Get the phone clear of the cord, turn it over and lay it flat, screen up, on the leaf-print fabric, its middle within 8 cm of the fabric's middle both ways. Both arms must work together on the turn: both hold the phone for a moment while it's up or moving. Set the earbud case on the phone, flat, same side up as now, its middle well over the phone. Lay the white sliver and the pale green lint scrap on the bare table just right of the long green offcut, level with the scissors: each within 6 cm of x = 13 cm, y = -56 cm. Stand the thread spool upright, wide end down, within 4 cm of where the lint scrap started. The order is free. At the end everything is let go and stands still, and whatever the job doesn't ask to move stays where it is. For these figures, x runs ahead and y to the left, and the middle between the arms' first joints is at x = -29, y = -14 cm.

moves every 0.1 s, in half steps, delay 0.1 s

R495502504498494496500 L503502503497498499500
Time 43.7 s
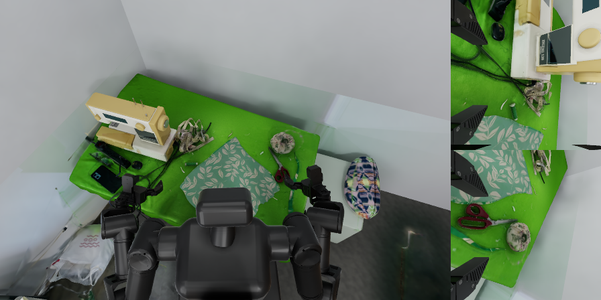C560 R573785385476559577595499531108e574771260 L403793380517562577598501478108e407772254

R491504510498490494500 L508504503495494498500
R484508520495480487492 L519504509490490498492
R476510525493470483492 L527506513488486496492
R473510529492466482487 L531502517488484496487
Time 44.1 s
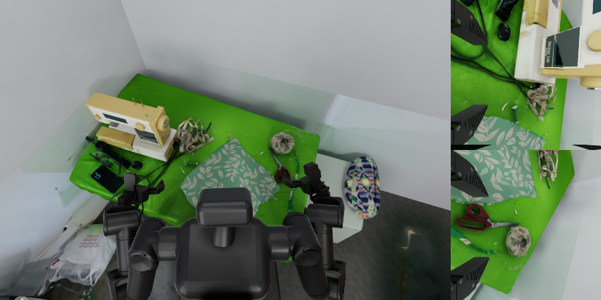C560 R570787388470563571590493544104e583769264 L404796381512568573599498486103e409775260

R476512530492468482490 L530502516487484495491
R474512530494468481488 L531502517493486494489
R484506520497480488491e552472537 L518500512492490497492e435482527
R485506517495480487495e550468542 L511504506484488498495e415476542
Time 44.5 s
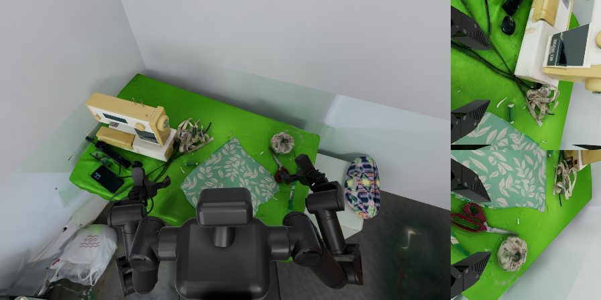C560 R565789393464570562578486561090e598763275 L412797383508571570600493495090e409779269

R481510523493472483492 L501502508480480498492e417476556
R476510532494468481493 L510502509476476495494e440486568
R476512530492468480489 L515500509474472494490e438480565
R476510530492468480491 L519504509471470493492e433474558
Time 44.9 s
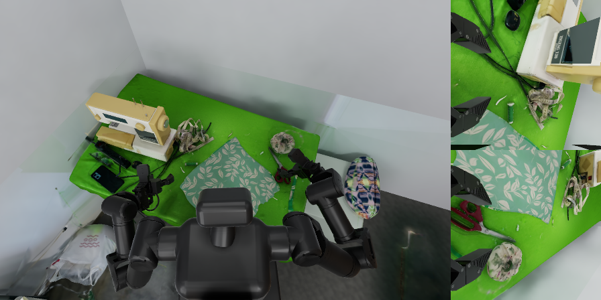C560 R561791397462577552563481575083e606756285 L413799385504575566600493502083e402777274

R476508532494468481488 L522512506468468492489e433470554
R476510530492468482491 L522524502466470492492e443470550
R478512531492468480489 L526530500469474493489e459476547
R479508533493468479492 L531524507479482496493
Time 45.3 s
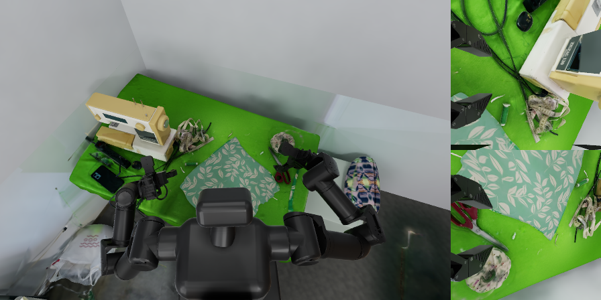C560 R556794403462584537541479589070e613746301 L417800388496585553597490522072e392772283

R479508533494468481489 L530516509483486496490
R477506533494468481491 L531512511485484495492e439450545
R478508535494468481488 L524512512484484498489e422428552
R471506536495468483492 L528514506484486498492
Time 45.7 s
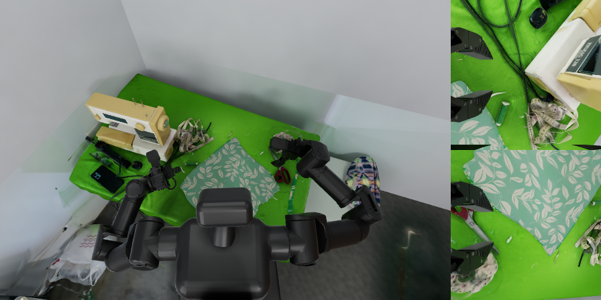C560 R551796408467591524516480597059e612740316 L423802390493591541592490537061e384766292

R473508533495468483489 L527514508484484498489
R473508533493468483492 L525514509483484496492e463434574
R473508533492470482488 L522512510484484498489
R473508535494470481491 L522512512484484498493
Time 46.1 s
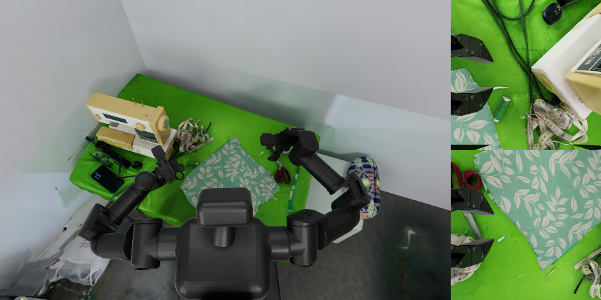C560 R546798414475596512490485598047e604740329 L428805391492596529587492549049e375753305

R473510535495468483489 L524512512484486498490
R477516533493468483493 L519510514485484500493
R484522528494476485495 L516508513488486498489
R490524524495482489500e468480537 L511504511491490499492
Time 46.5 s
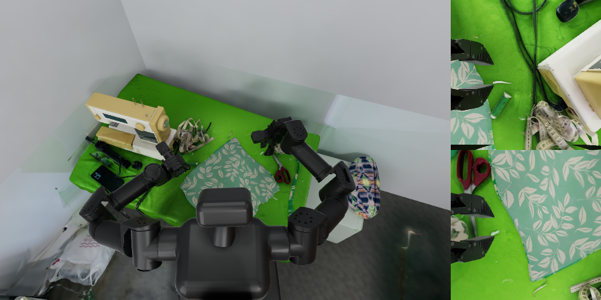C560 R541802421487599502465493593036e594738341 L433807394492598516579497561037e375745319

R494522516496486491500e477478529 L509506505493492499495e505480528
R500514515499490492500 L507504506496494500500
R496512510498492496500 L506504504
R497508508 L503502503497498499500
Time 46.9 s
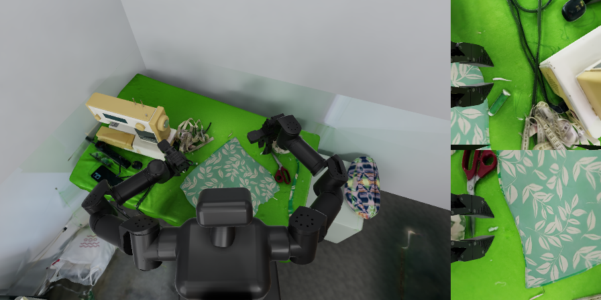C560 R541806423492600499457497590035e590736346 L435808394493599512577498564032e377742323

R496508506498496496500 L501502502496496500500e498476516
R496510506500494496500 L503502503e498472520
R496512506498494496500e490484513 L500500504499498503500
R499512507498494496500e491482515 L501502502498496501500
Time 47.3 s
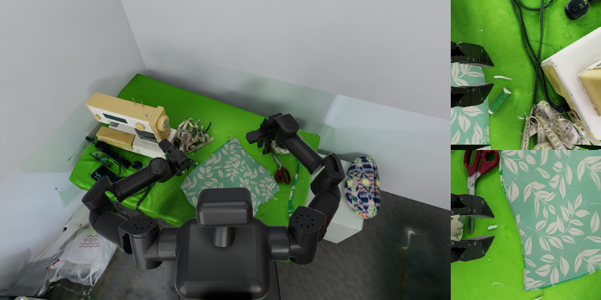C560 R540808424494600498454499589035e587735348 L436809395493599509575499566032e377739326

R501506508500494496500
Le498482512
Le498480510
hold
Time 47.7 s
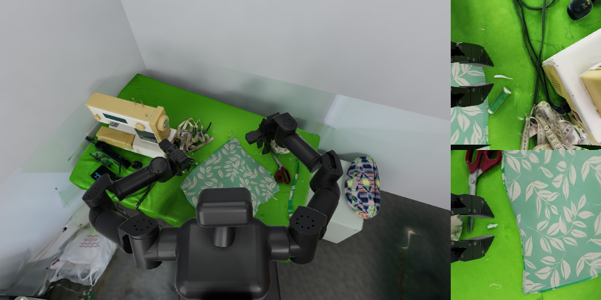C560 R540809425496600497452500588035e586734350 L436809395492599509575500567032e377738327

hold
hold
hold
hold
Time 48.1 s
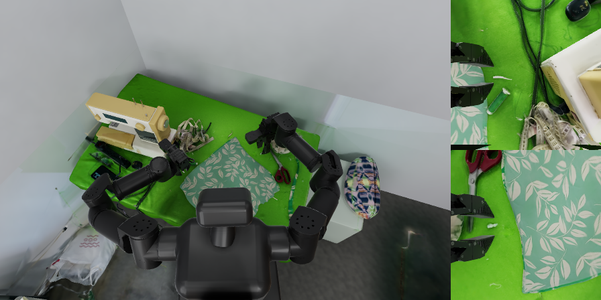C560 R540809425496600498452500588035e586734350 L436809395492599509575500567032e377738328

hold
hold
hold
R502504499 L501506502497500497495
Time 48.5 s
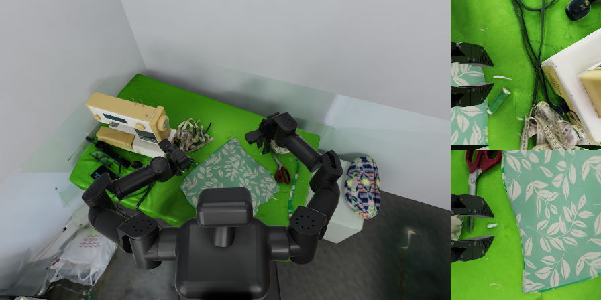C560 R540809425496600498452500588035e586734350 L436809395492599509575500567032e377737328

R502510499500498500500 L502512504494500496495
R503522497500494500493 L498520510494500496491
R502530495498492501493 L499526513493502494493e504486514
R502534495498496501494 L498528510494500496495e504484514
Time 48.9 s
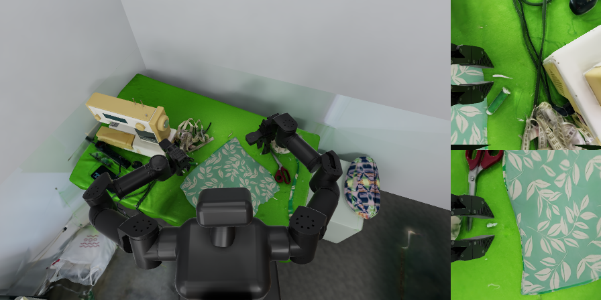C560 R540811426495600498449499586032e585734350 L437812396496600504575500566025e378737329

R500532496 L492528508
R500524496 L498522501
R500516496 L497516499
R501508497499500498472 L499510498500500500477
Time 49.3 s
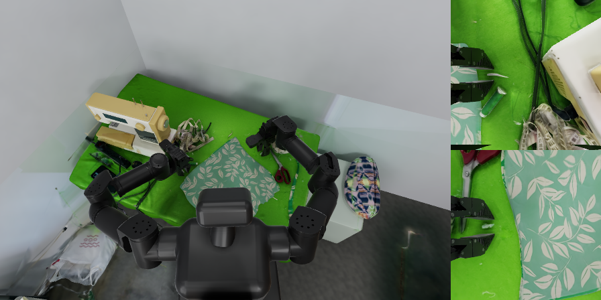C560 R540817425495600498448499586028e584736350 L436817397497600503575500566022e378736330

R501506497499500498472 L499506498500500500477e500490504
R499504498498500501481 L499506498500500500486e500490504
R500500500500500500492 L500500500500500500495
R500500500500500500492 L500500500
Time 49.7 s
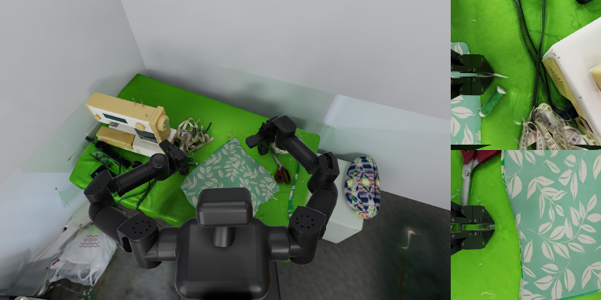C560 R540817425495600498448500585008e584736350 L437817397498600504575499566005e378735330

R500500500500500500492
hold
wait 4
R500486496 L501488497
R501472491 L504474494
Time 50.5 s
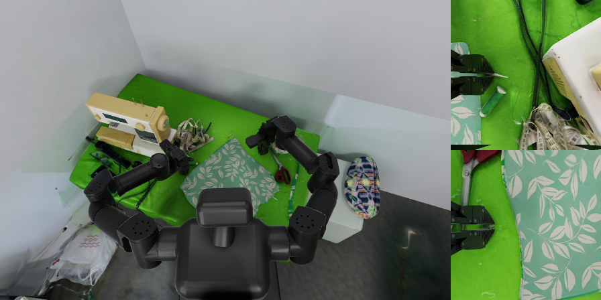C560 R540816425496600497448500585008e585735350 L437816397497600503575500566004e378734331

R506448489 L513450490
R511432485 L520434490
R509440490 L519442494e492468508
R508456494 L516458496e495468509
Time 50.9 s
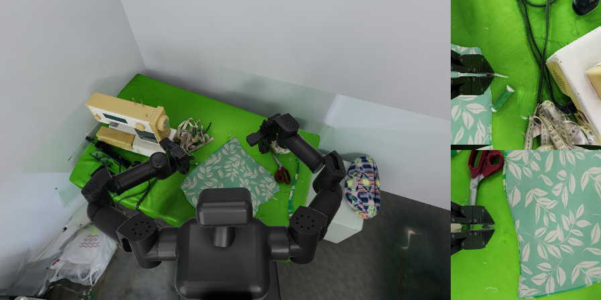C560 R541806422496600497448500585008e589733348 L439808394497600503575500567004e377732331

R505478496 L504478498
R504492500e507486501 L502492499
Re505488502
R507498501
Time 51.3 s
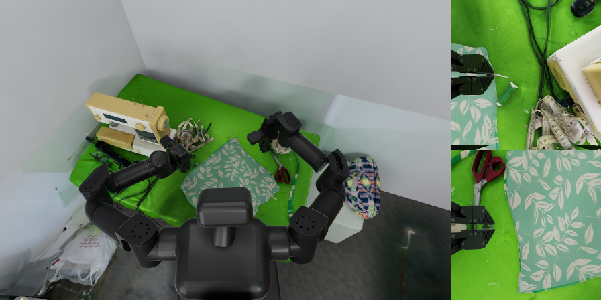C560 R541802422495600498448500585008e591731348 L440804394497600504575500566004e377729332

R504498500
hold
hold
hold
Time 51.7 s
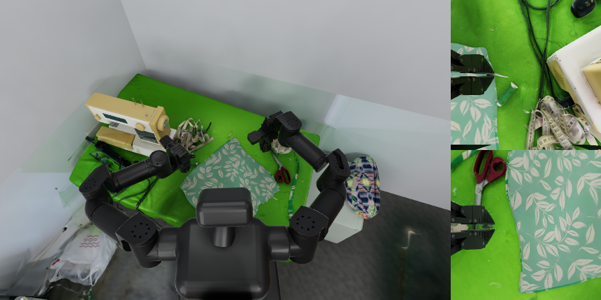C560 R541802422495600498448499585008e591730348 L440804394497600503575500566004e377729332

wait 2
R507500497501506502492 L504500498502504499496
R513502495501512502492 L508500499502508499496
R528504490500524504492 L516500498502514499496
R535504485501532508492 L522500500504518498496
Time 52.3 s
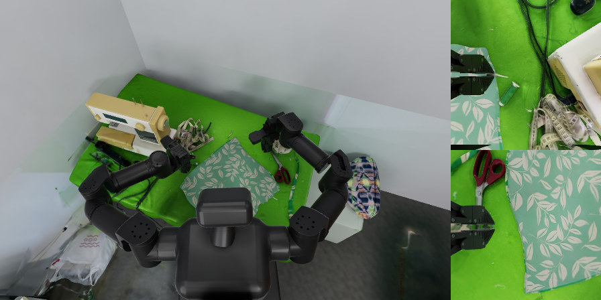C560 R544802421494600498454499589008e594730346 L442803394498600504578499563004e377728332

R543504484501536508492 L523500499506520498496e501480508
R542506482501536508492 L523498499504522498496e499478509
R541506483501534508492 L521498498504522498496
R542504482501534508492 L523500499504520498496
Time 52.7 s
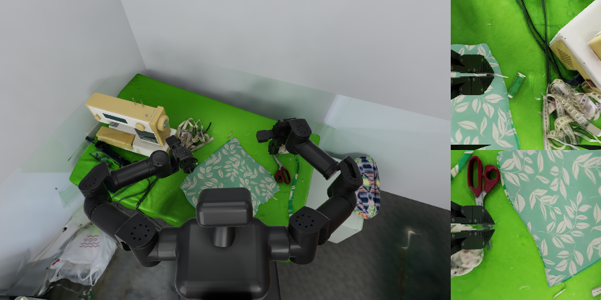C560 R552803418488599502479496598008e601731339 L447803393500600507586496550004e377726333

R543504484503536507492 L521500498504520498496
R543504484502536506492 L524498501504520498496
R542506481500536506492 L522500502504520500496
R541504483501536508492 L524500501506522498496e505484513
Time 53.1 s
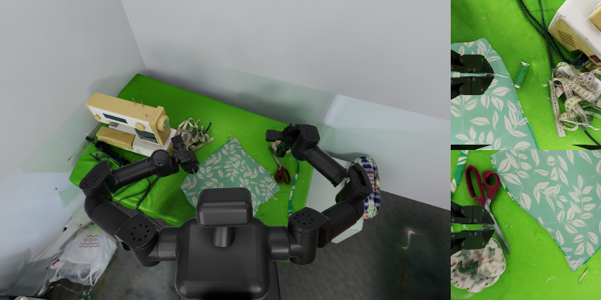C560 R562804415484598508509494599008e608731331 L452803392503599510594494535004e378725335

R543504484501536508492 L523500499504520498496e505482511
R543504484501536508492 L519500499504520500496
R543506484501536508492 L523500499504522498496
R545504483500536506492 L522500500504520498496
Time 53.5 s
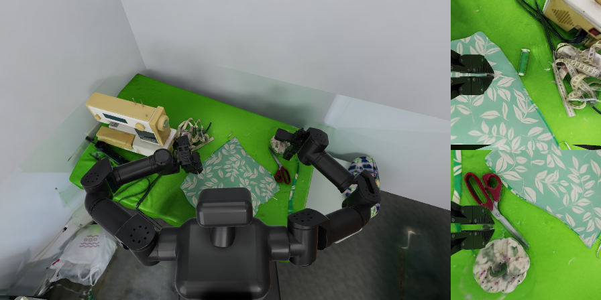C560 R571805412480597514536494593008e612731325 L457803391506599512598492519004e379723337

R545504483500536506492 L522500502504520498496
R543504484503536507492 L523500499504520498496
R543504484503536507492 L524500501504520498496
R544504482501536508492 L523500499504520498496
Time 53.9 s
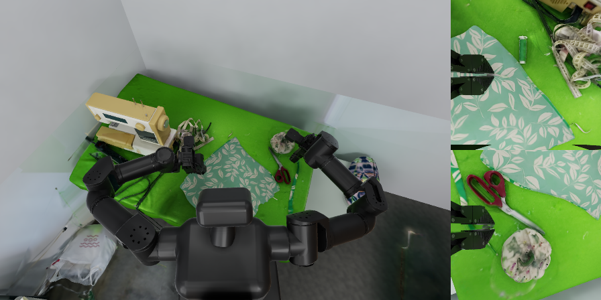C560 R580805409480596520560495580008e615732318 L462803391509599513599490504004e381723339

R545504483501536508492 L522500500506520500496
R545506483500536506492 L522500500504522498496
R541508485500532506492 L523500499504522498496
R533512486501530508492 L521498504506520500496
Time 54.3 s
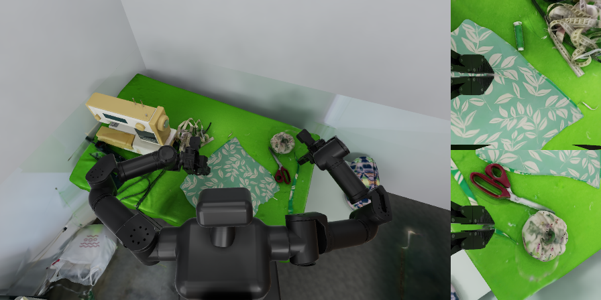C560 R588806406481595526576498564008e617733313 L466803390512598514599489490004e382722340

R531520487500524506492 L523500499504520498496
R526528489500516504492e502506480 L523500499504520498496
R520534492499508503492e506498484 L523500499504520498496
R523536493 L523500499504520498496
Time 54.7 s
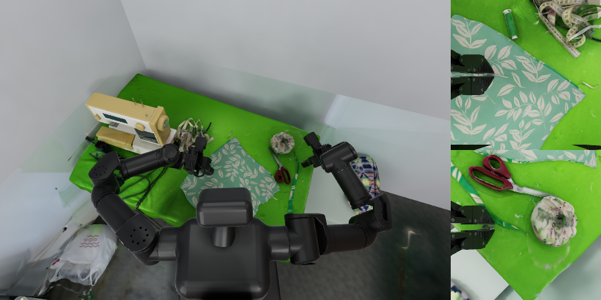C560 R594811404482594529585501552008e617736308 L472803389516597515595488472004e385722343

R517532493 L522500502504520498496
R510524494 L523500499504520498496
R506512498500500500518 L523500499504520498496
R502504499500500500518 L523498499504520498496
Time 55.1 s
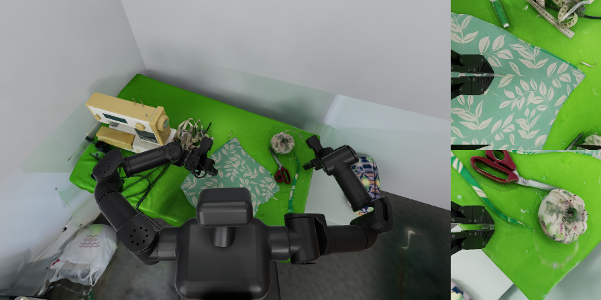C560 R596815403482594529585501552010e617737307 L477803389520597515590488458004e388721346

R502502499500500500515 L522498502504520500496
R502500499500500500507 L524498501504522500496
R503486501 L524498501504522498496
R501472502 L524498501506520498496e516508508
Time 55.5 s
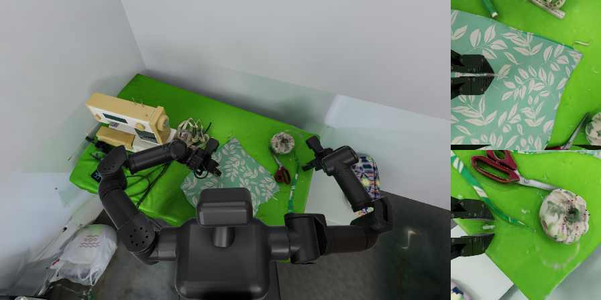C560 R596815402482594528585501552025e618736307 L482803388523596514582489443004e392721348

R492452501503498501500 L525496503506520498496e516510508
R485440500506496504500 L527498497503520497496
R466456492509488507500e518468475 L526498500503520497496
R450478484511482511500e518474464 L525500498504520498496
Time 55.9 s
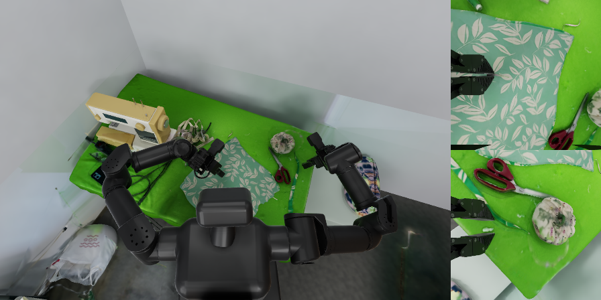C560 R593806403478593531584501555025e619733305 L486802388526596514573490433004e395721350

R442494476510480513500 L525498498504520498496
R440496475512480514500 L525496498504520498496
R439496473512480514500 L524496501504520498496
R436498472511480515500 L526496500504520498496
